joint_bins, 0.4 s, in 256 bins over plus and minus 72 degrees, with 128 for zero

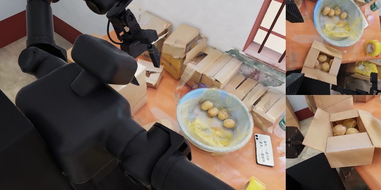R joints -12 -110 94 -157 -118 -10 4, 79 -143 103, 17 71 -68, -40 -58 -71, 0. L joints 51 130 85 -134 105 64 -13, 282 23 336, 8 -44 -90, -100 0 -9, 108. Camera -174 -377 1011, 45 42 -79, 69 -73 0

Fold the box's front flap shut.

115 134 97 136 84 152 105 0 128 128 128 128 128 128 128 254
